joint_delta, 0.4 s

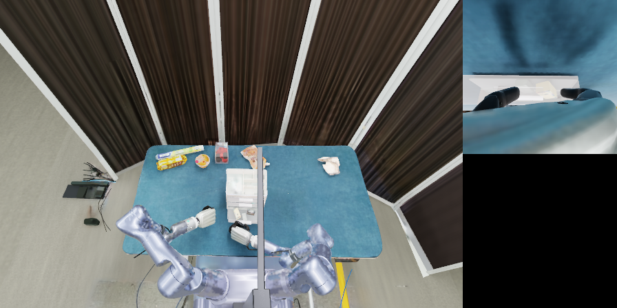R joints 45 -115 -2 -76 -90 55 -107, 311 16 51, 71 -2 -70, 3 100 0, 53, tips -4 89 122, -14 132 140, -22 85 85, -38 77 76, -54 79 68. L joints -51 -70 14 -102 84 51 66, 344 203 108, 43 28 -86, 22 -95 -20, 49, tips -5 88 121, 8 128 143, 19 82 84, 31 76 70, 49 80 63. Camera -117 45 1411, 54 1 -84, 0 -100 -1

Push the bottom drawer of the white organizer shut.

R553512521562491486587499t500501499i500500500m500500500l500500500 L500500500500500500500506t500500499i500499500
